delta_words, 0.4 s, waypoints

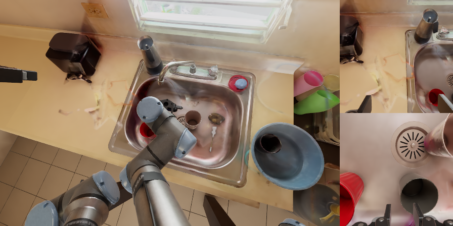R -92 684 144, 5 100 -2, 97 -5 -26, 33. L -393 254 209, 11 87 48, 97 1 -25, 88. Camera 823, -12 94 33, 99 12 0

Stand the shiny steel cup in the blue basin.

R right 4 down 70 near 3 tipaway 0 close 1
